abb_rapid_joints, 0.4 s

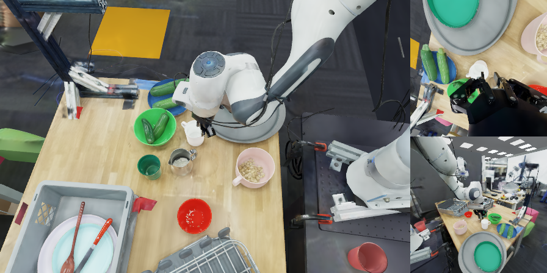R joints -54 30 44 -127 -45 147 -10, 550 -94 132, 6 -7 -100, -53 84 -9, 34. Camera 480 323 909, 6 -45 -89, -99 -14 0
MoveAbsJ [-54.4,30.3,43.6,-126.8,-44.8,146.6,-10.1], vmax, fine, tool0;
g_MoveTo 33.8;

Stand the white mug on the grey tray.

MoveAbsJ [-53.3,32.4,44.7,-123.6,-42.9,142.8,-12.2], vmax, fine, tool0;
g_MoveTo 33.6;
